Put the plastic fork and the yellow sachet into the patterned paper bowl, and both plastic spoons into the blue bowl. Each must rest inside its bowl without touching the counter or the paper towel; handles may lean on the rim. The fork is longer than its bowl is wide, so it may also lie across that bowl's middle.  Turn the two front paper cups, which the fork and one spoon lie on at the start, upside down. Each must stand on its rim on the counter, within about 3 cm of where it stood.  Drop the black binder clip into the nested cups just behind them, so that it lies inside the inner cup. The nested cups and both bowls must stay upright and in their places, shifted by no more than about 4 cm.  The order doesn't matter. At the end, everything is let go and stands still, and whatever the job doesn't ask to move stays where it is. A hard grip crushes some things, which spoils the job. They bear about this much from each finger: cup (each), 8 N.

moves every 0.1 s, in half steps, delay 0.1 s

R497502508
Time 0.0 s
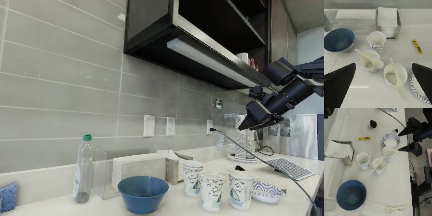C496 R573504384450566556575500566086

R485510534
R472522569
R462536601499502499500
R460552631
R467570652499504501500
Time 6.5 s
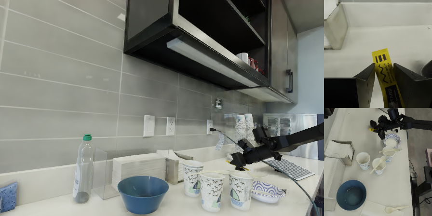C496 R596549451451551571582497558026

R560534363473510490500
R548532386479508493500
R529524427487504496500
R513510470
R500500494
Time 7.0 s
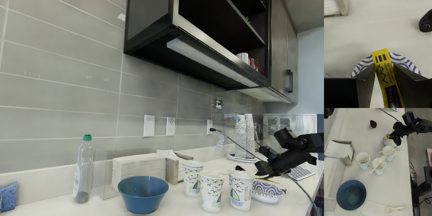C496 R608554424459566563585502553026

hold
hold
hold
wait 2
R501510501
R504518504
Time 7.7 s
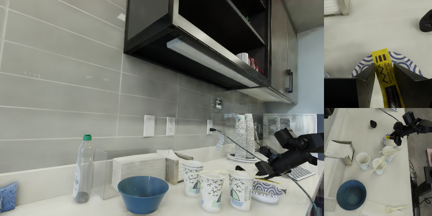C496 R608554423459566563585501553026

R507524504
R504524504
R504520504
R503518503
R501514501
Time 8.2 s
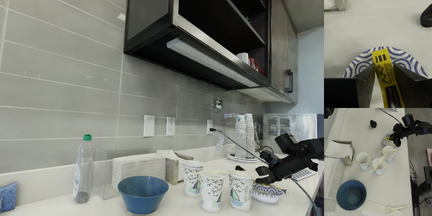C496 R609560424459566564585501553026

R501508501
R501504501500500500521
R500502500500500500521
R497500500500500500512
hold
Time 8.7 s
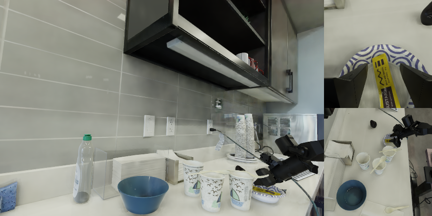C496 R609561425459566564585501553048

R500488500
R501474501
R499456499
R496442496
R479432481
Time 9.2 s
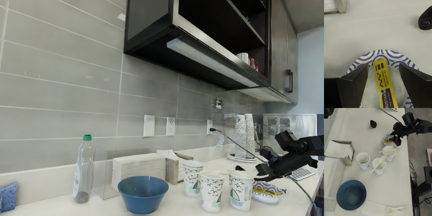C496 R609557425459566563585501553046

R465430467
R457430458
R455430457
R472458474
R492484491
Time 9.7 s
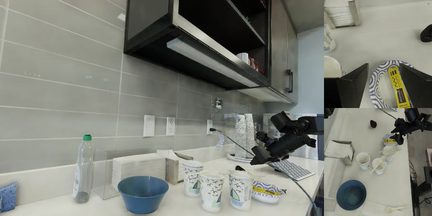C496 R601539418460566564585501553046

hold
hold
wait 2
R486500491497494497500
R452496466492478494500
R422492437489462491500
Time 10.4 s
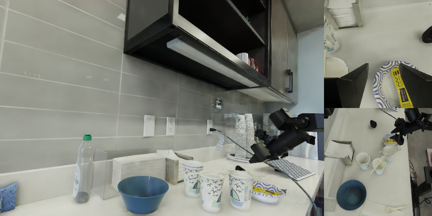C496 R598537415458567561583501556046

R409488416487452487500
R422488414487456487500
R448492436492470491500
R479496473497486497500
R496498496
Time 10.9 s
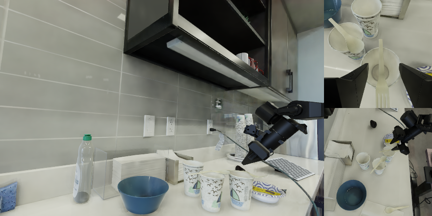C496 R581535398448576540561501579046

hold
hold
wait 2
R497508503
R494518503
R493524504497500500491
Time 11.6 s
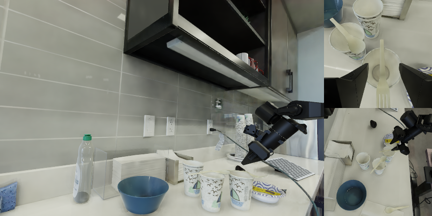C496 R580535398447575539560501580046

R494522506500500500491
R496522504500500500492
R494522506500500500495
R494520506500500500494
R494518506
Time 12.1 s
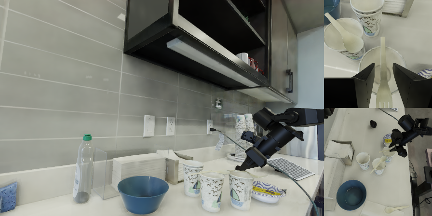C496 R579541399447575539560501580029

R497516503
R497514503
R499510501500500500480
R499508501500500500480
R499502501500500500492
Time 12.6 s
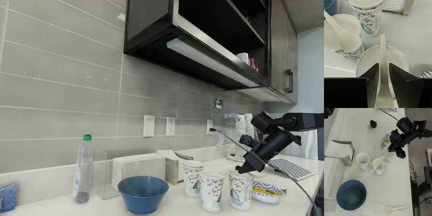C496 R578544400447575539560500580011

hold
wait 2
R503490500
R501480499
R506456506501506501500
R513438513504514504500
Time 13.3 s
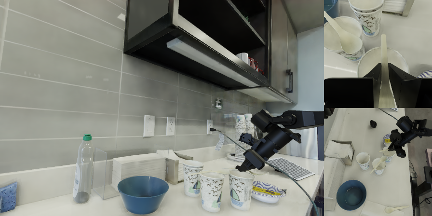C496 R578541400447576539560501580008

R520446517507524507500
R521460519510532510500
R514482511506520506500
R504492501501508501500
hold
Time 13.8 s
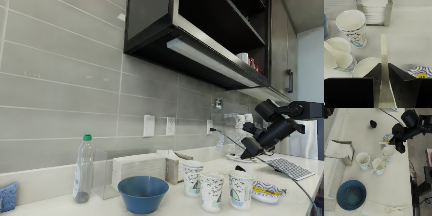C496 R582532404453571552574500567008

hold
hold
hold
R510508513501502501500
R532530544503508503500
R567558577504514504500
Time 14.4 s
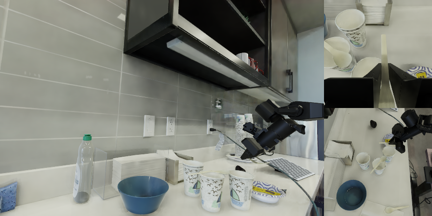C496 R583533406453571553575500566008

R597580590504518504500
R611584582507520504500
R604572563507518504500
R570546538504512504500
R530520513
